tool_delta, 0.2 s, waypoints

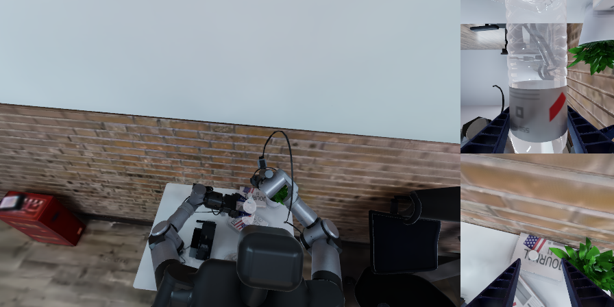R 181 1003 685, -11 75 65, 99 0 17, 53. L 128 1067 544, 94 32 -8, 8 1 100, 65. Camera 1265, 2 76 65, 100 -3 0

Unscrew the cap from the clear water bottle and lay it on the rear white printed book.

R519506475500501500501 L517502511498502501460
